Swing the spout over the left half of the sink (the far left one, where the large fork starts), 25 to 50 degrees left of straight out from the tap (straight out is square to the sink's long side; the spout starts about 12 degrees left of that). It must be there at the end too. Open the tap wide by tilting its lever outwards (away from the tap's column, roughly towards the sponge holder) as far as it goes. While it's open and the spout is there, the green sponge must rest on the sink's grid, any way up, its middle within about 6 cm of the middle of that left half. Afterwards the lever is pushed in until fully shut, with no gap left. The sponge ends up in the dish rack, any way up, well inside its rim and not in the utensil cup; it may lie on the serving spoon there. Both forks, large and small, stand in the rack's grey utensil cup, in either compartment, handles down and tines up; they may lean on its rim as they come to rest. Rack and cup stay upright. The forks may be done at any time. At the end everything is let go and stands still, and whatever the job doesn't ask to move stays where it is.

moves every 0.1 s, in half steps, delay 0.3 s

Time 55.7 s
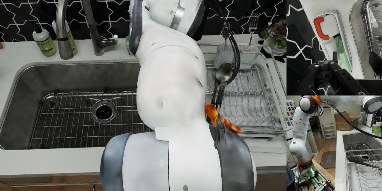C558 R516650414487593534473530408062e510583272

R459524539485488483500
R467522534487490485500
R476520530489494487500
R490516521491498491500
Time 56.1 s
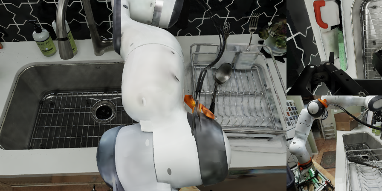C558 R506652418493596527486526404068e507591280

R493516518490500493500
R493514516490500495500
R491514513490500495500
R489516513490500495500
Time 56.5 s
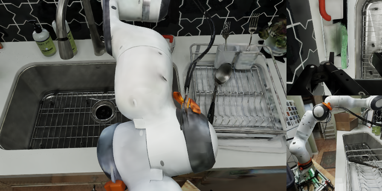C558 R502653421497597525493524403068e506597285

R489518513490500493500
R489520513492500493500
R493518512492502495500
R497518508494504498500
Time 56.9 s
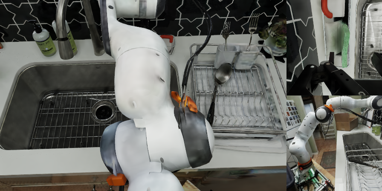C558 R500653422498597522496522403068e506602288

R502516504494504500500e510536523
R504514500494506500500
R502514498494506500500
R502514496494506500500
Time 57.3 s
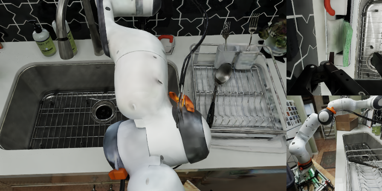C558 R499653424500598522499522402068e506606291

R500510500
R498500504
R496492504
R496490502
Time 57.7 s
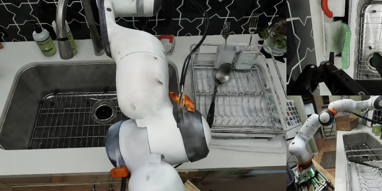C558 R500656423501598519497519402068e507608292

R496492500
R498496498
hold
hold
